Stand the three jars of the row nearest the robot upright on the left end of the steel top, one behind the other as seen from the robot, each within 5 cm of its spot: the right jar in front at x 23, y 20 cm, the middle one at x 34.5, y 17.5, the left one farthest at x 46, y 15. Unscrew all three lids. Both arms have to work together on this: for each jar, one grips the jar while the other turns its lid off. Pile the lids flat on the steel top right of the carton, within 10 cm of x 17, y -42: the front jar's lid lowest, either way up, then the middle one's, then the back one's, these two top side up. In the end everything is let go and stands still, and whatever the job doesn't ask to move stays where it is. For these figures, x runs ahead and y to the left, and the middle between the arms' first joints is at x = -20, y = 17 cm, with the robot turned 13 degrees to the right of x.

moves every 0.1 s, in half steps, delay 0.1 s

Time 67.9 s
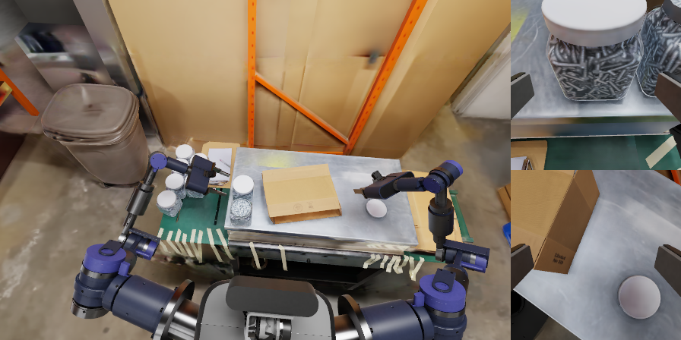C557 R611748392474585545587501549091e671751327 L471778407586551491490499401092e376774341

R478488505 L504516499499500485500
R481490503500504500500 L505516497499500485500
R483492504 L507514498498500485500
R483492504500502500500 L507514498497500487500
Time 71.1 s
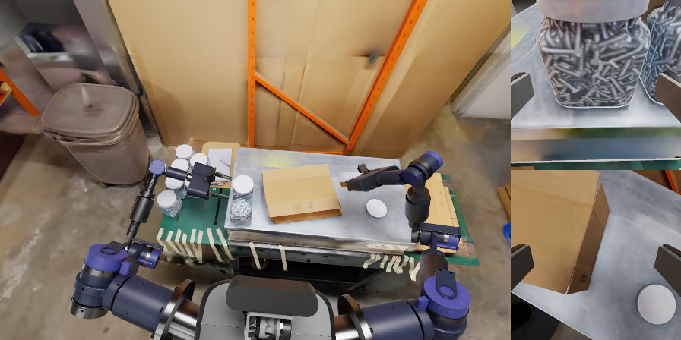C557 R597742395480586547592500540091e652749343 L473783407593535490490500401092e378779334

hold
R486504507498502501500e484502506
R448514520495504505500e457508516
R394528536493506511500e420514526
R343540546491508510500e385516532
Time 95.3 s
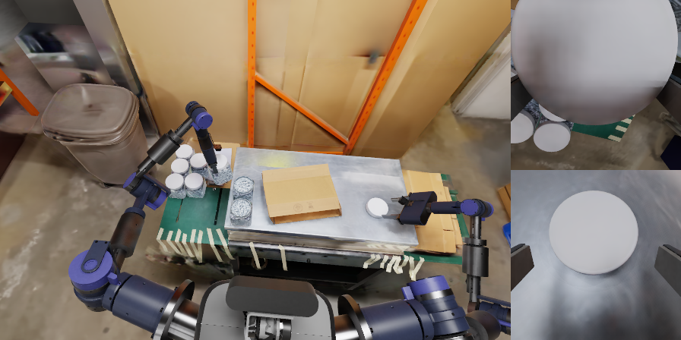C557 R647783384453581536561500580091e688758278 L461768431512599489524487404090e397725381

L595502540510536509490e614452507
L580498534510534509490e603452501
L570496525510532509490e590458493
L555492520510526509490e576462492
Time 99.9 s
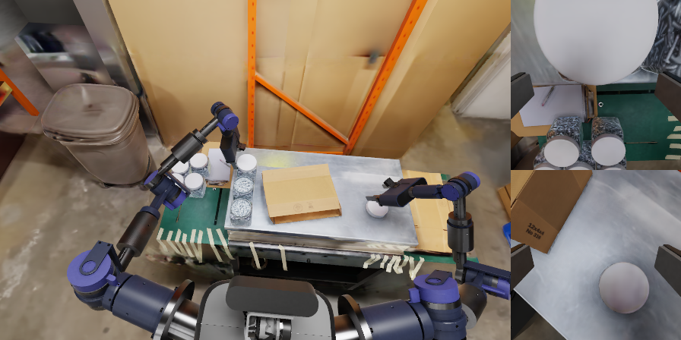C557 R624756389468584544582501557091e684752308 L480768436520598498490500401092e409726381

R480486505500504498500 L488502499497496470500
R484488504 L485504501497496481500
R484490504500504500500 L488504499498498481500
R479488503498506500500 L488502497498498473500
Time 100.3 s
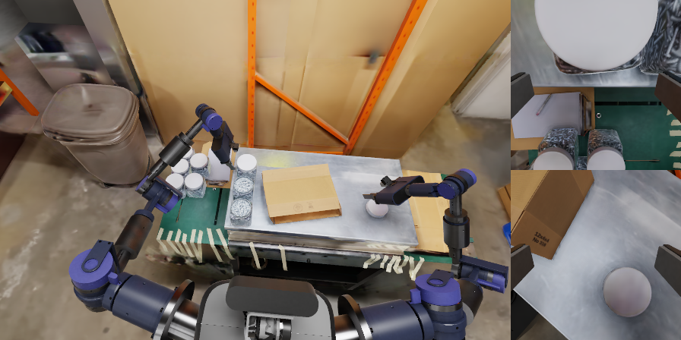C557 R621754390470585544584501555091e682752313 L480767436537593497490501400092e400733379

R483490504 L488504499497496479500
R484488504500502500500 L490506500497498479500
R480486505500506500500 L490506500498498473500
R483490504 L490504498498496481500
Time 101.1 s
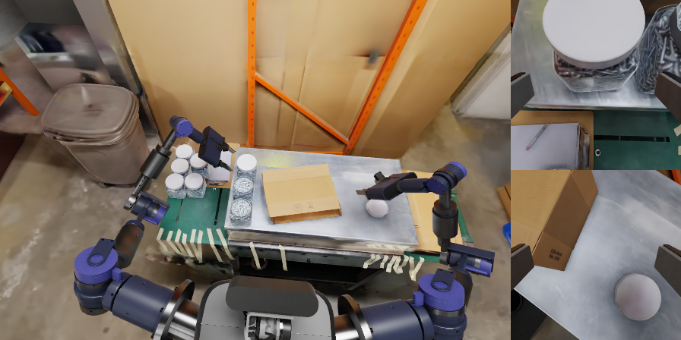C557 R613749392473585545586501550091e674751324 L475772435565576496495499400092e385749369

R478490505 L492518498498496473500
R481490503500502498500 L491518496499498479500
R483490504500504498500 L496516499498498481500
R480490505500504500500 L499518498499498479500
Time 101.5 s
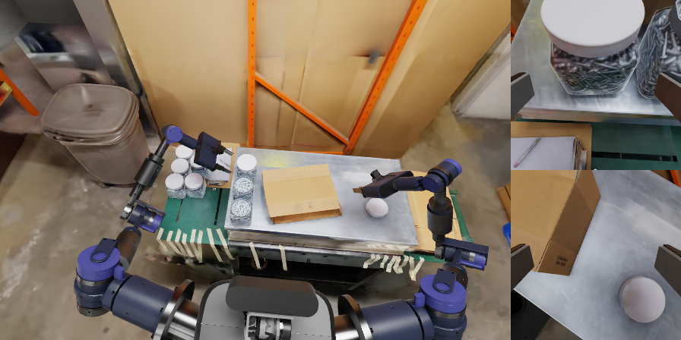C557 R609747392475586545588500547091e671750329 L475773435578563497496500400092e381756363

R480492505500504500500 L499518498498498481500
R483494504 L500514498498498485500
R483492504498502500500 L500512498499498487500
R484492504 L500512498501500488500
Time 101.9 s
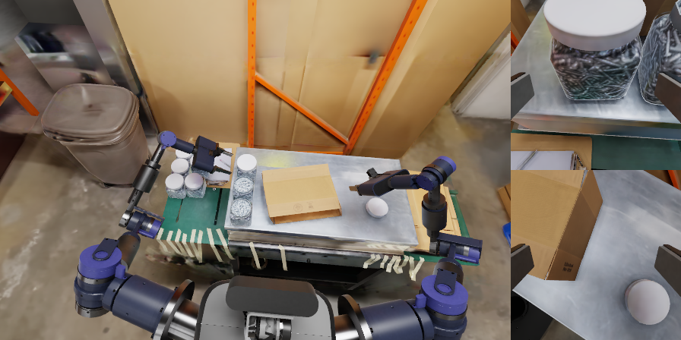C557 R605745393477586546589501545091e667749333 L474776435584553498498500400092e379761358

R487494503500502500500 L500512498500500490500
R487496501 L502510499498500491500
R487496503500504500500 L502510500498500491500
R489496503 L502508500500500492500
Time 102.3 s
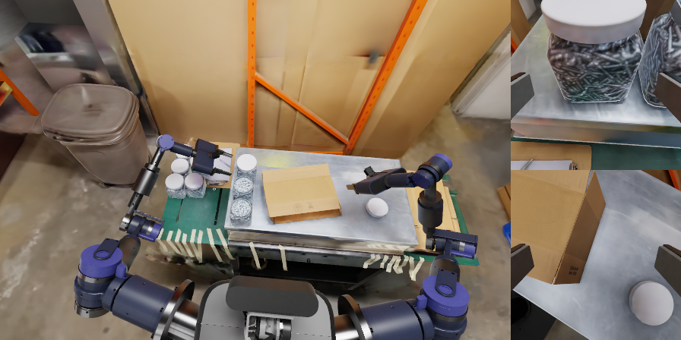C557 R603744394477586546590501543091e664748336 L474778435588547498498500400092e380763356

R489496501 L502506499499500494500
R491496502 L502506499499498494500
R491498502500502498500 L502506500
R494498501e479504511 L502506500501500496500
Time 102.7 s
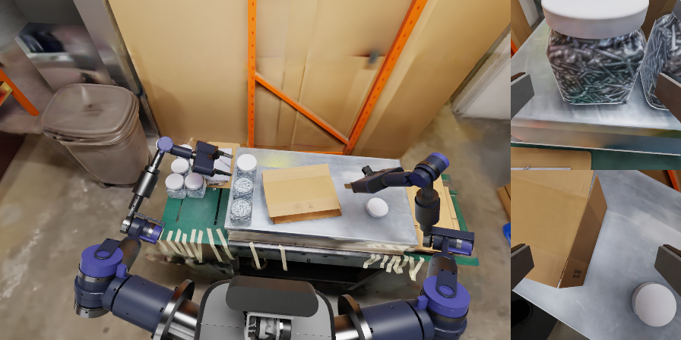C557 R601744394478586546591500542091e661748338 L475780435590544499499500400092e380765354

R494498501e479506509 L502504499499500496500
R493498502 L502504499499500496500
R494498501498502500500 L502506499
R496498501 L502504500501500496500
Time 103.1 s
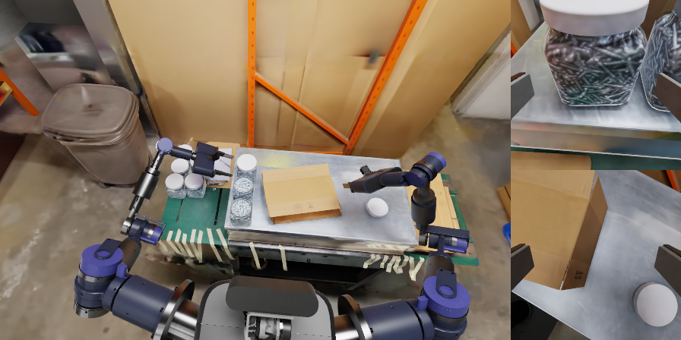C557 R600743394479586546591500541091e659748340 L475781435591541499499500400092e380766354

R496498501 L502502500
R496500501 L502504500499500496500
R496500501 L502504500
R496498501e483508504 L502504499499500496500
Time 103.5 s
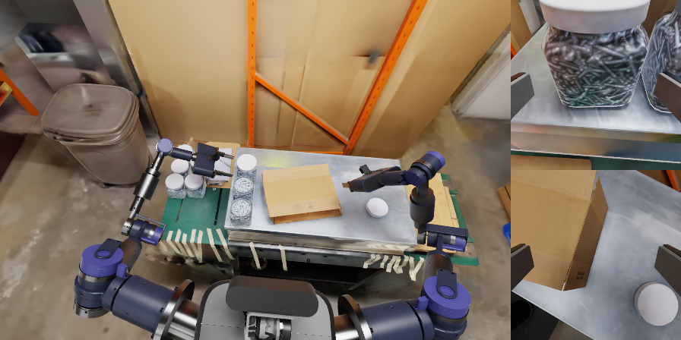C557 R599743395479586546591500541091e657748341 L475781435592539499499500400092e381766353

R496498501e480508505
R494500501 L502504500
R494500501500502500500 L502504500501500496500
R496498501
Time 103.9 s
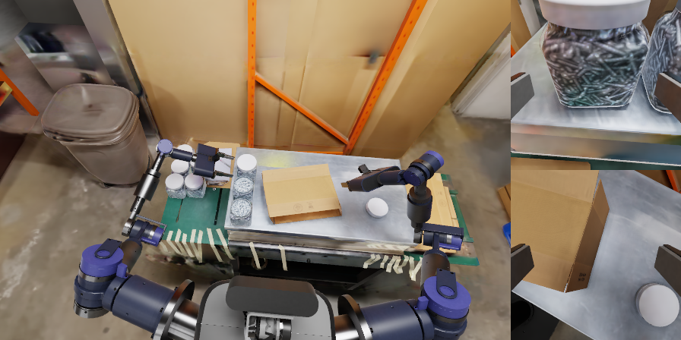C557 R598743395480586546592500540091e655749342 L476782435593536499499500400092e381767353

R496498501 L500504498
L502502500500500498500
hold
Re489506501
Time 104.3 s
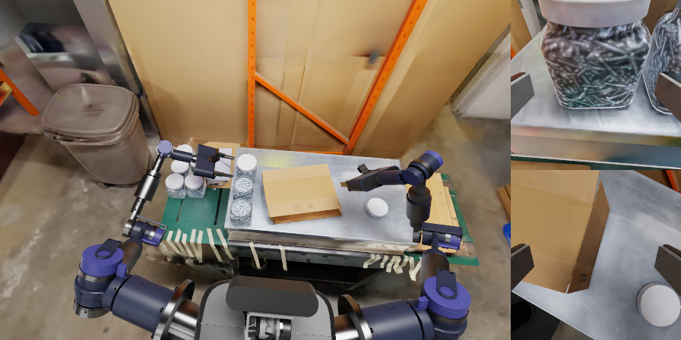C557 R597742395480586546592500540091e654749342 L476782435594535499499500400092e382767352

Re489506501
hold
hold
hold
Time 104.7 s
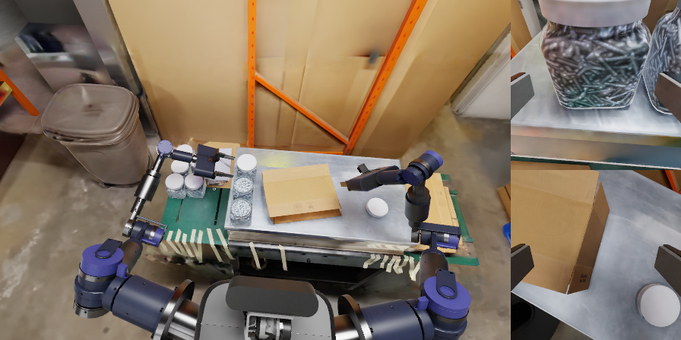C557 R597742395480586546592500540091e651749343 L476782435594535499499500400092e382767352

R492500508500502502500e489502503
R471502526498506508500e470506511
R445504548497512514500e446510520
R417510568496518516500e420510526
R391516582496520517500e396510528
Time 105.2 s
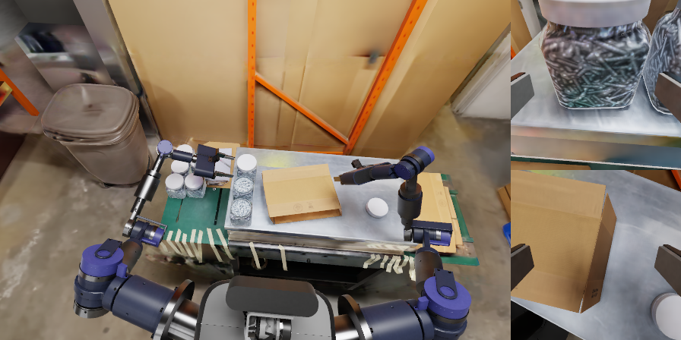C557 R587744404477586546595509531091e641751346 L476782435594535499499500400092e382767352

R369524587494522517500e376508527
R351532585492524515500e361504521
R337538577494524509500e348498514
R327544567498524501500e340490504
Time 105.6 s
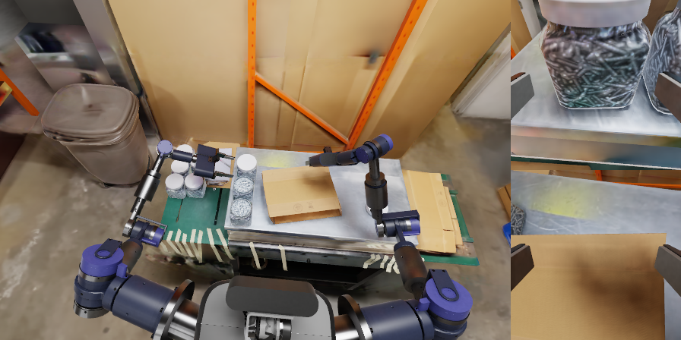C557 R558750423477586546597520512091e614751349 L476782435594535499499500400092e382767352

R321544549501520494500e339484491
R326542529507516489500e347480479
R328532511512512486500e353476468
R340524498514508485500e364474460
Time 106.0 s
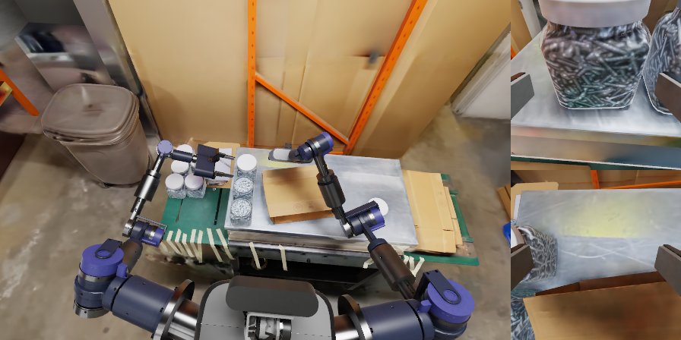C557 R522759431490584553599513498091e583748346 L476782435594535499499500400092e382767352

R357512486518506484500e380472454
R380504479520502484500e402476455
R399498477518498486500e420478458
R425494478513498491500e442482467
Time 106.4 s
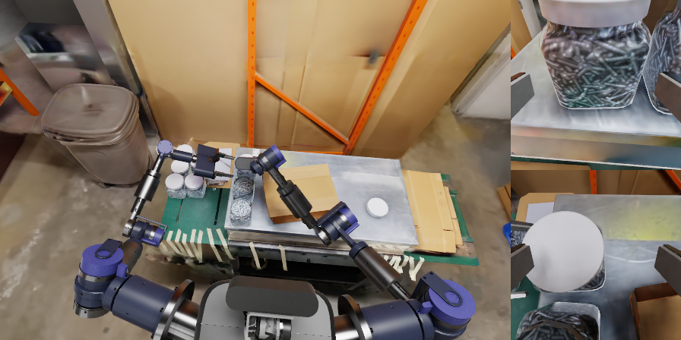C557 R496761428500577564600502497091e562743339 L476782435594535499499500400092e382767352

R454494485508498494500e468490480
R483498494e487496493
hold
hold
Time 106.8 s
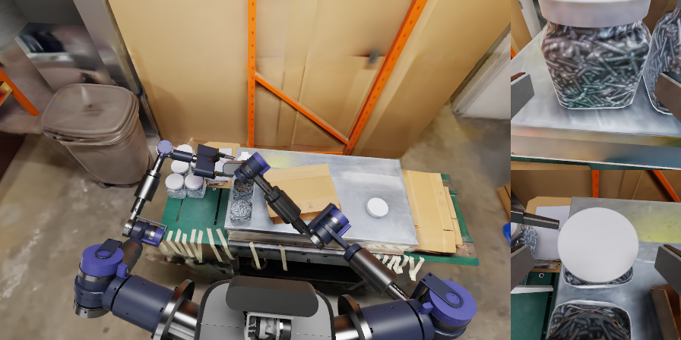C557 R490760426502574567600500498091e557741335 L476782435594535499499500400092e382767352

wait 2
R502510499 L507506498
R502520499 L513512499
R502524499 L517514498
R504522501 L515510499
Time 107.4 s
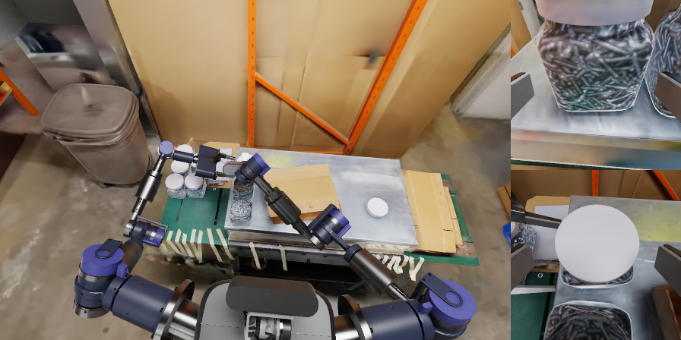C557 R491763426502574567600500498091e557742335 L478784435594534499499500400092e383768352

R502514500 L508506500
R502514500 L508504500
R502516500 L510504500
R502516499 L511504499
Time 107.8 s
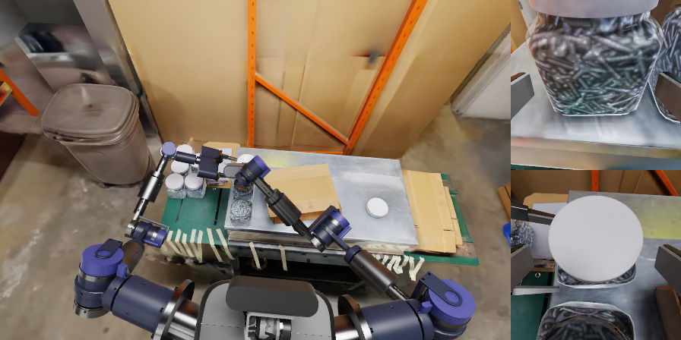C557 R491766427502574567600500498091e558744334 L480785434594534499499500400092e384768352

R500510498 L504502499
R500508500 L504500501
R500510502e509502506 L506500501
R500512500e511502507 L506502499
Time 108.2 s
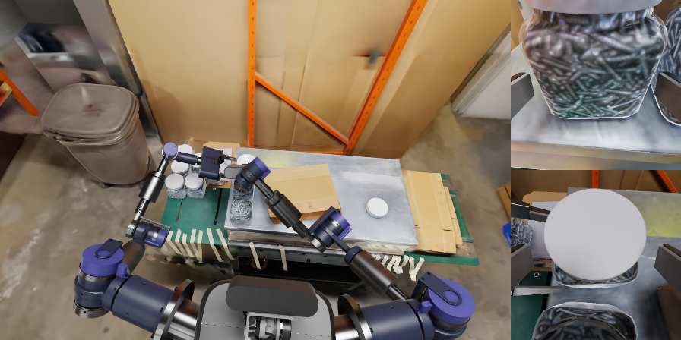C557 R491768427502574567600500497091e559745334 L482786434594535499499500400092e385768352

R502510500 L504502499
R502508500 L504500499
R500506502 L502500500500500500460
R499504504 L500502500500500500460
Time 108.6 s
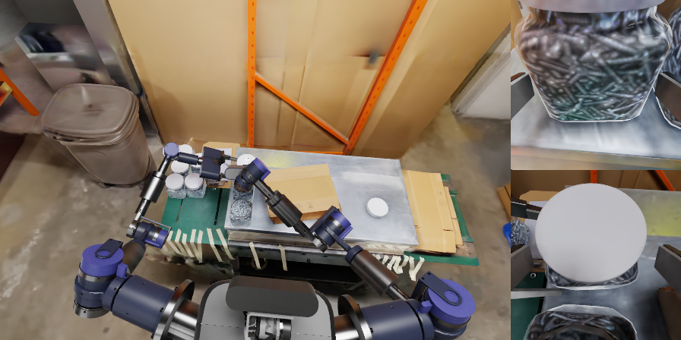C557 R492770427502574567600499497091e560745335 L482786435594535499499500400090e386768352

R501504506 L500500500500500500460
R501504504 L500500500500500500460
R499504504 L500500500500500500460
R499502504
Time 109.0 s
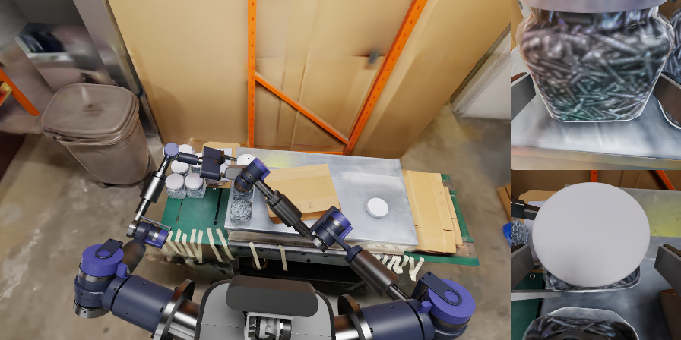C557 R492771428502574567600499497091e560745335 L482786435594535499499500400090e386768352

R499502504
R501500504
R501500504
R499500504
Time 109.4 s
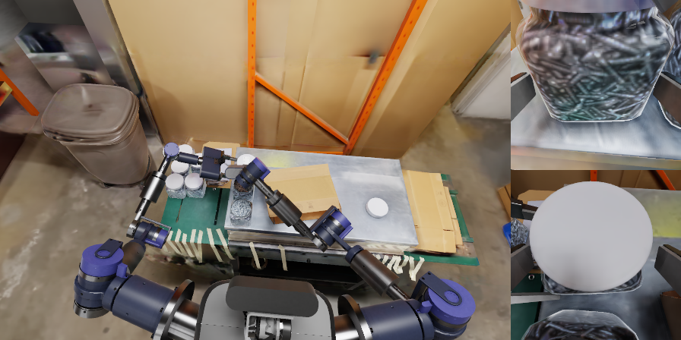C557 R492771429502574567600499497091e560745335 L482786435594535499499500400090e386768352

R499500504
R499500504
R501500504
R501500504
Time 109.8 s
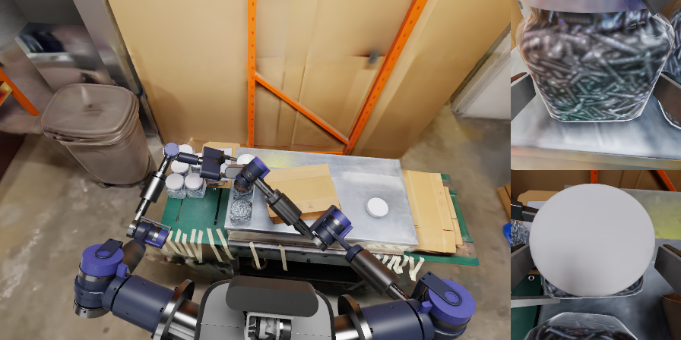C557 R492772430502574567600499498091e560745335 L482786435594535499499500400090e386768352

hold
R500500502500500502460
R500500500500500500460
R500500500500500500460
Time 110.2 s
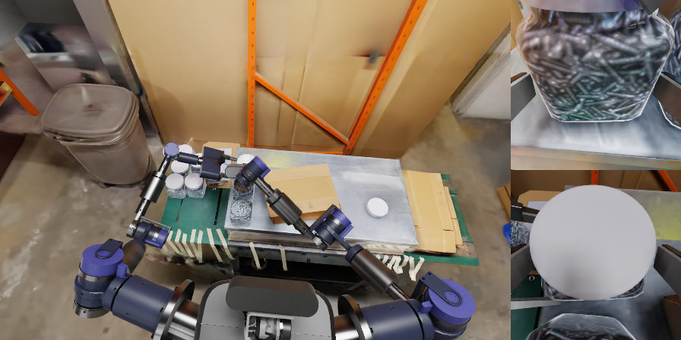C557 R492772430502574567600499498089e560744335 L482786435594535499499500400090e386768352

R500500500500500500460
R500500500500500500460
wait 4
R502500500500484500490
R504500501500468500490
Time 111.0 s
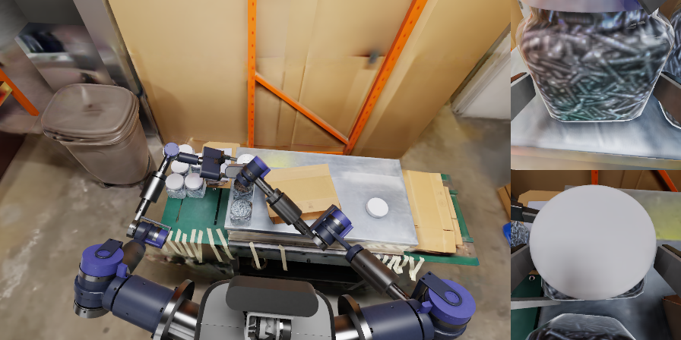C557 R492772430499574567600499502089e562746336 L482786435594535499499500400090e386768352

R508502502500462500490
R508500502500462500490
R508500502500462500490
R507502504500460500490
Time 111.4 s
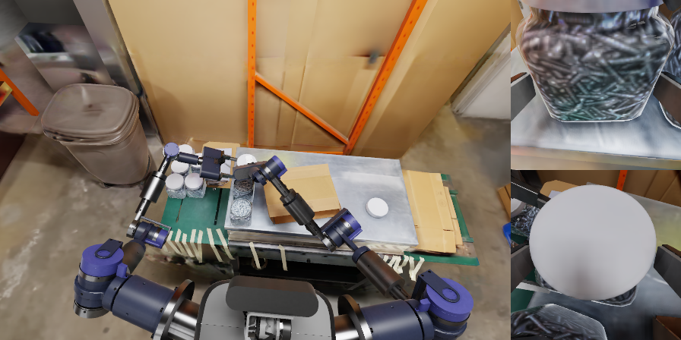C557 R493772430480574564595499531089e573753337 L482786435594535499499500400090e386768352

R509502504500462500490
R507500504500462502490
R507500504500462502490
R507500506500462500490
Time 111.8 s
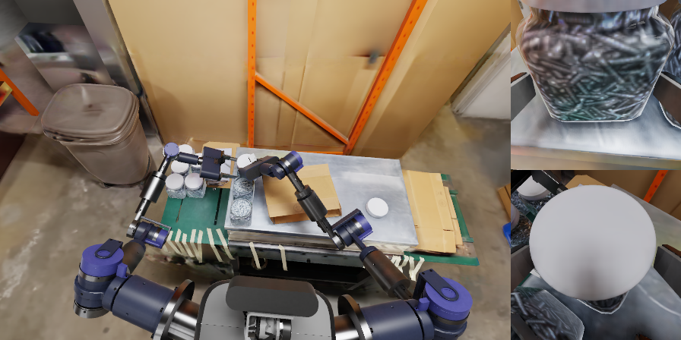C557 R494772431462574555582499558089e582756340 L482786435594535499499500400090e386768352

R507500506500462500490
R505500505500464500490
R505500505500464500490e512492511
R505500505500462500490e505486512
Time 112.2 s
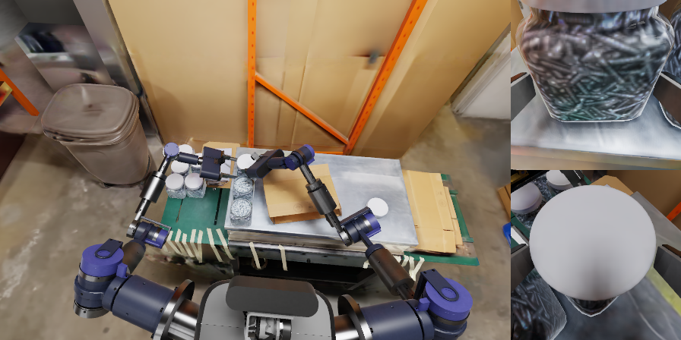C557 R495772432448574542562498579089e588754344 L482786435594535499499500400090e386768352

R503498505498462501490
R505498505498464501490
R503498505500480502490
R501500504500480500490
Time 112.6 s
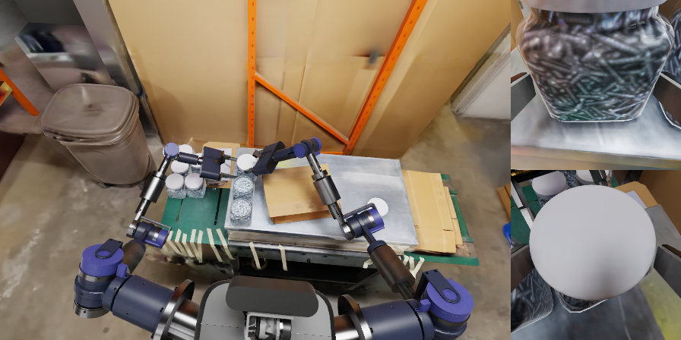C557 R495771433439574528542500591089e589750348 L482786435594535499499500400090e386768352

R501500502500472500490e486472515
R503498505498478500490e483474510
R499498504498480500490
R501498504500478500490
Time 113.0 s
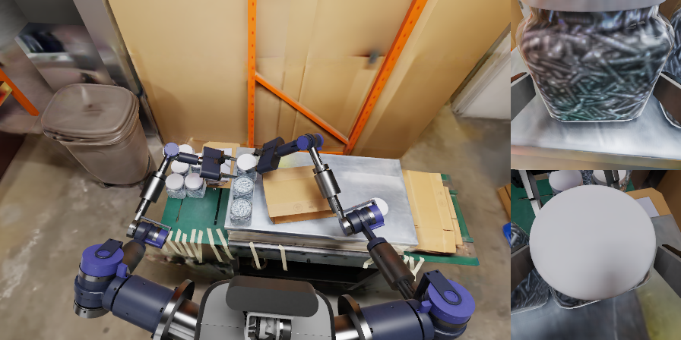C557 R495771433435575516524500597089e588744351 L482786435594535500499500400090e386768352

R501496504500476500490
R500498502500484500490
R500494500
R500494500
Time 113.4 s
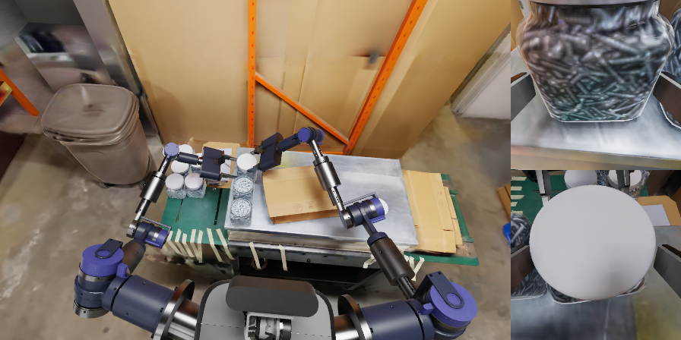C557 R495771434434575509513500599089e586739354 L482786435594535500500500400090e386768352

R500492500e487500495
R500490500e485500494
R500494500
hold
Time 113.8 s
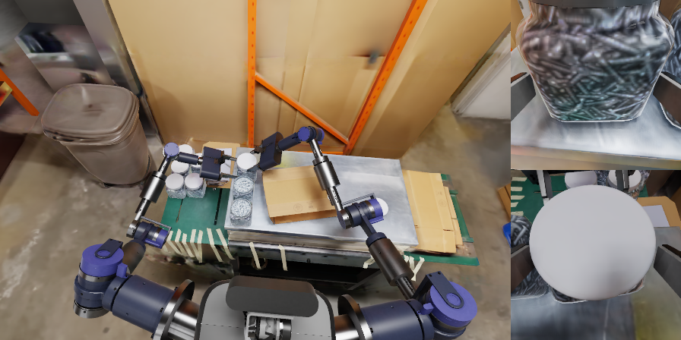C557 R495769434434575509513500599089e585738353 L482786435594535500500500400090e386768352

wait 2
R500494500
R500488500
R500484500 L500500500500500500514
R500482500
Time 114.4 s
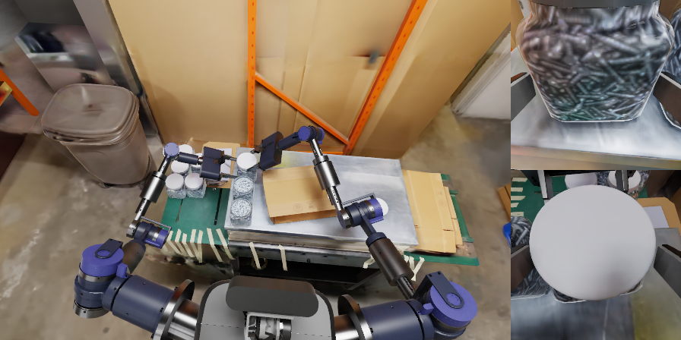C557 R495768434434575509513500599089e585738353 L482786435594535500500500400090e385768352

R500480500 L494494501
R500478500 L486490499
R502478499e488496497 L484486500
R504478499e488496497 L484484500
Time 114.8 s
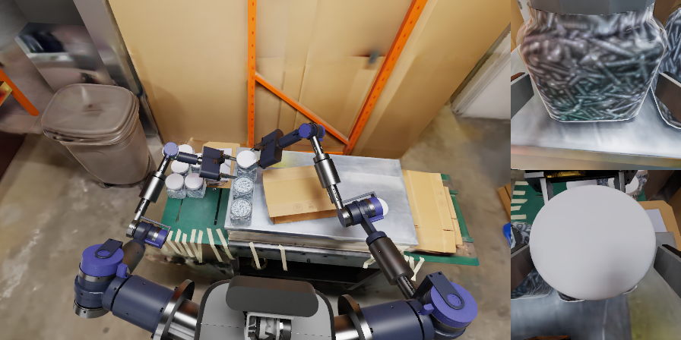C557 R496763434434575510514499599089e584736354 L481784434594535499499500400092e385768352

R504476499 L485482501
R506476499 L487482501
R504486499 L492488500
R500496500 L498494500
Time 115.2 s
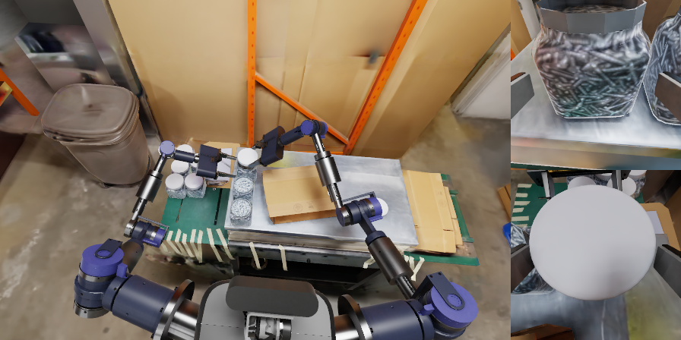C557 R497759434434575509513499599089e583735354 L478781434594535499499500400092e383768352

L500494500
L498496501
L498496501
Re487502493 L498496500
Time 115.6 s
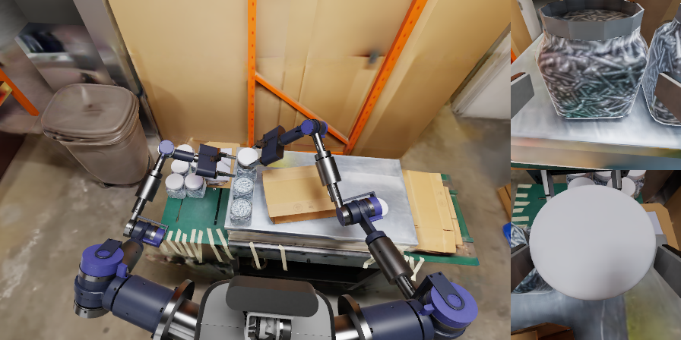C557 R497759434434575509513499599089e583735354 L478780434594535499499500400092e383768352

Re487502493 L498496500
L498494500
L498494500
L498496500
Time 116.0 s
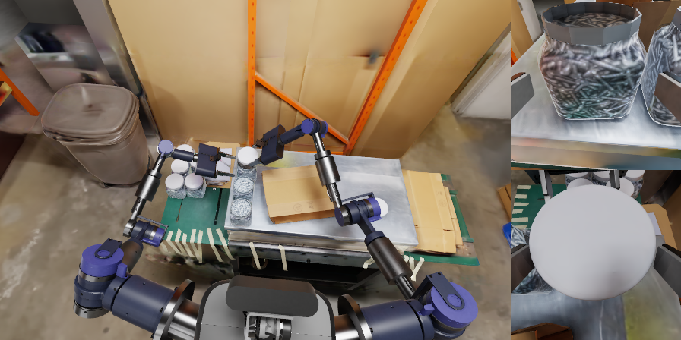C557 R497759434434575510513499599089e582734354 L478779434594535499499500400092e382767352

hold
hold
hold
hold
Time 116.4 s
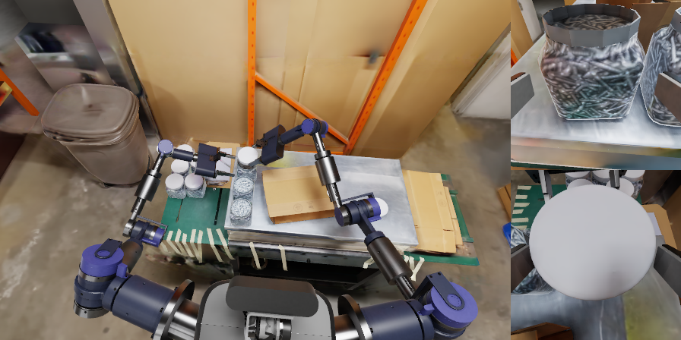C557 R497758434434574510513499599089e582735354 L478779434594535499499500400092e382767352

hold
R512500503500502502490e508508500
R541496510496508507490e527522498
R584494519493514511490e552538498
R624494522492518515490e578552494
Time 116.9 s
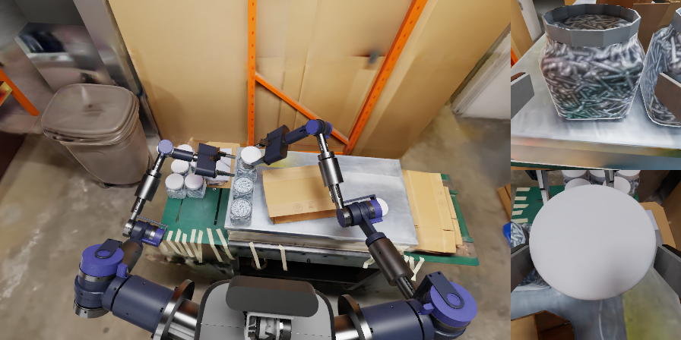C557 R505758436432572511519502598089e589739353 L478779434594535499499500400092e382767352

R660494519494522515490e600564487
R692496506494524515490e620572474
R713498487495526511490e633574463
R717498463499524506490e640568448
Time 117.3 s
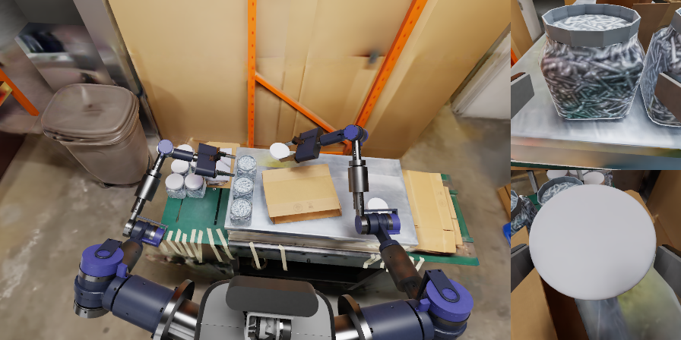C557 R543756437427565521535509593089e612752348 L478779434594535499499500400092e382767352

R718498436502520500490e648560435
R702496414501518494490e646548427
R679496400503514488490e638534423
R652498393502510484490e624520421
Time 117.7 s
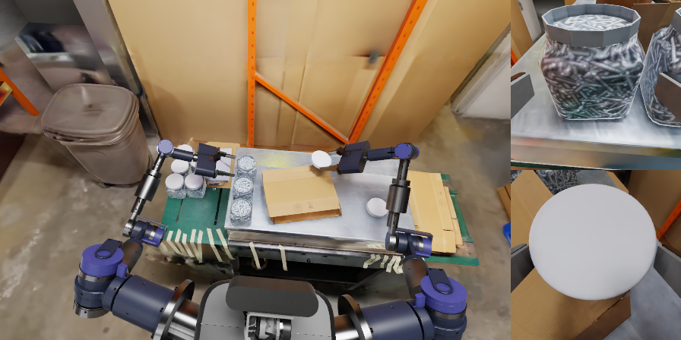C557 R585754420432566531546507588089e640762335 L478779434594535499499500400092e382767352

R622500396500506482490e608508428
R591502407502504482490e588500437
R560502430501502486490e563498454
R535502457500500490490e538496472
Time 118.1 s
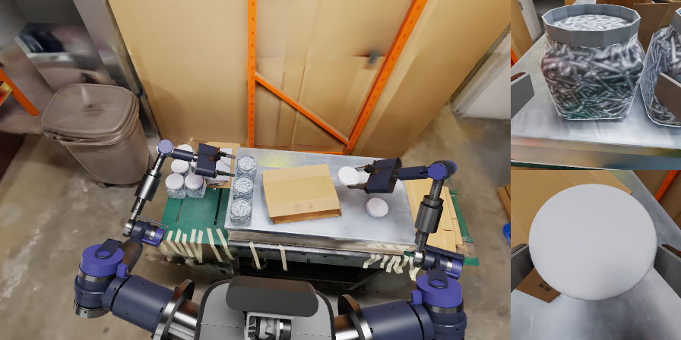C557 R605754401441573533549500587089e658764323 L478779434594535499499500400092e382767352

R514502485e515498491
R503500497
hold
hold
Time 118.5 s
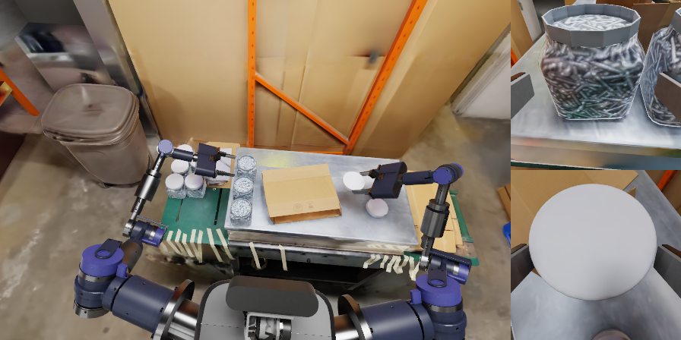C557 R607754399442575534549499587089e663765318 L478779434594535499499500400092e382767352

hold
R509510498498502501490e505504489
R532534494497504503490e521512458
R562564484499506504490e538520419
R589584472497508503490e552520387
R608592463497512503490e561510371
